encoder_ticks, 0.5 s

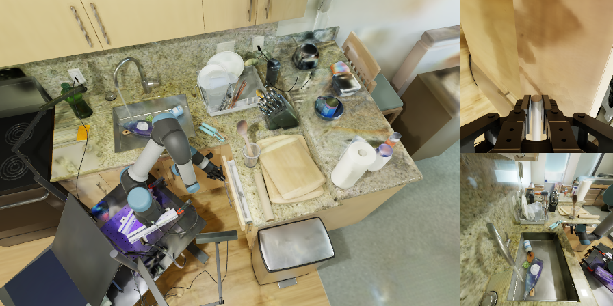R joints -201 -50 139 -212 -124 -77, 446 -175 -77, 23 -68 -69, 62 -45 64, 11. Camera -133 -725 1592, 39 32 -86, 64 -77 0
-241,1479,3625,-366,640,1175,11

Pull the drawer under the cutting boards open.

-218,1472,3692,-410,627,1199,0
